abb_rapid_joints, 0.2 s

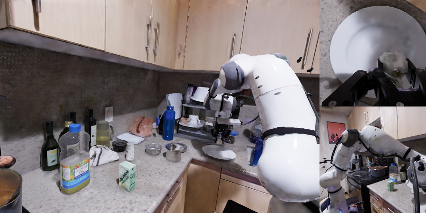R joints -33 30 -31 -100 18 125 -17, 333 -571 102, 0 0 -100, 82 58 0, 38. Camera 96 488 470, 57 -81 -16, -81 -58 7
MoveAbsJ [-33.0,29.8,-30.8,-99.8,18.5,125.4,-17.3], vmax, fine, tool0;
g_MoveTo 37.8;

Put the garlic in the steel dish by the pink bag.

MoveAbsJ [-32.2,29.8,-30.4,-99.6,18.3,125.4,-17.0], vmax, fine, tool0;
g_MoveTo 0.0;
